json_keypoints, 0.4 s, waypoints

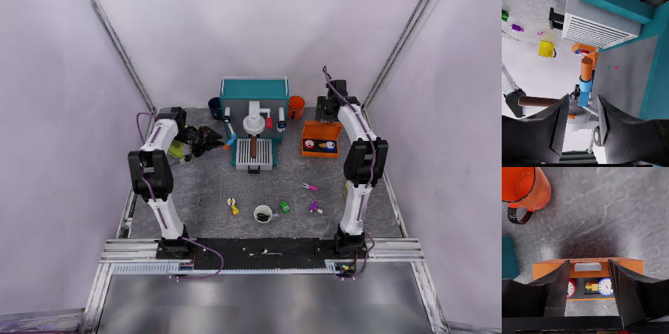R 549 -296 134, 63 -6 -78, -9 -100 1, 55. L 395 166 174, 6 -74 -67, 96 23 -17, 38. Camera -171 29 951, 50 1 -87, 0 -100 -1
{"right": {"points": [473.8, -288.3, 226.7, 552.5, -258.4, 133.4, 545.7, -333.0, 133.8]}, "left": {"points": [387.4, 255.2, 253.7, 422.7, 173.0, 168.7, 367.2, 159.4, 178.5]}}

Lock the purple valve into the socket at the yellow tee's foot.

{"right": {"points": [432.2, -268.1, 273.5, 510.4, -237.3, 179.8, 504.8, -312.8, 181.0]}, "left": {"points": [387.2, 255.2, 254.0, 423.0, 173.1, 168.9, 366.7, 159.3, 178.8]}}
